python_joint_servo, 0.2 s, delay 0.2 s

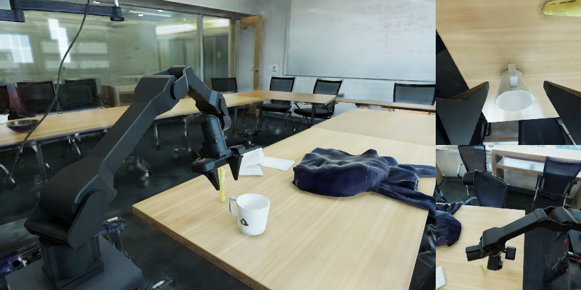R joints 19 150 123 -66 19 -69, 470 105 124, 5 -32 -95, 100 -1 5, 79. Camera -100 -378 472, 71 64 -30, 67 -74 0
arm.servo_j([0.337, 2.621, 2.141, -1.156, 0.326, -1.207])
arm.gripper.move(0.079)

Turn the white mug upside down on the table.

arm.servo_j([0.336, 2.644, 2.167, -1.183, 0.337, -1.270])
